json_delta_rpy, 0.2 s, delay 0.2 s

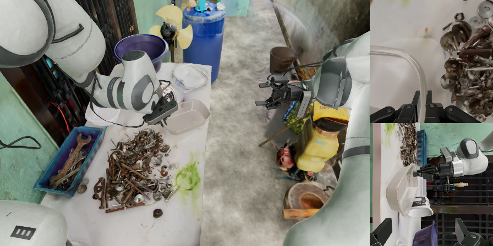R 618 -265 176, -10 99 -11, 1 11 99, 88. L 532 110 63, 12 -17 -98, -56 80 -21, 12. Camera -78 -21 739, 68 4 -74, 8 -100 1

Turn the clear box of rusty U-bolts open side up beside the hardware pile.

{"left": {"position": {"x": 0.3, "y": -0.2, "z": -4.1}, "rotation": {"roll": 0.0, "pitch": 0.0, "yaw": -0.5}, "grip": 0.36}}
